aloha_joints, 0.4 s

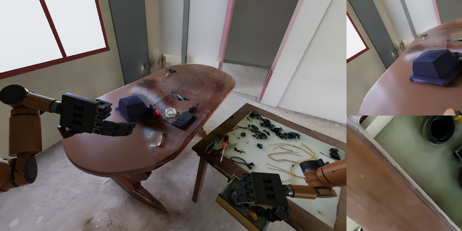R joints 141 -35 -32 66 -133 -79 -2, 411 -348 -14, 7 10 -99, -63 -77 -12, 41, tips -95 -75 148, -105 -125 148, -72 -132 148, -37 -90 41, -19 -109 34. L joints -111 -68 -134 95 -97 -118 -51, 630 314 305, 85 0 -53, 16 -95 27, 151, tips -94 46 167, -183 208 115, -160 232 110, -37 91 42, -19 109 35. Torso joints 500. Base. Camera 91 -2 739, 80 0 -60, 2 -100 1
[-1.937, -1.185, -2.339, 1.659, -1.690, -2.055, -0.892, 1.00, -0.094, 0.046, 0.167, -0.183, 0.208, 0.115, -0.160, 0.232, 0.110, -0.037, 0.091, 0.042, -0.019, 0.109, 0.035, 2.458, -0.613, -0.551, 1.160, -2.329, -1.371, -0.027, 0.27, -0.095, -0.075, 0.148, -0.105, -0.125, 0.148, -0.072, -0.132, 0.148, -0.037, -0.090, 0.041, -0.019, -0.109, 0.034, 0.500, 0.000, 0.000, 0.000]

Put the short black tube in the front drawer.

[-1.937, -1.185, -2.339, 1.659, -1.690, -2.055, -0.892, 1.00, -0.094, 0.046, 0.167, -0.183, 0.207, 0.115, -0.160, 0.232, 0.110, -0.037, 0.091, 0.042, -0.019, 0.109, 0.035, 2.458, -0.613, -0.551, 1.160, -2.329, -1.371, -0.027, 0.41, -0.094, -0.072, 0.151, -0.114, -0.137, 0.153, -0.087, -0.153, 0.152, -0.038, -0.091, 0.042, -0.019, -0.109, 0.035, 0.500, 0.000, 0.000, 0.000]
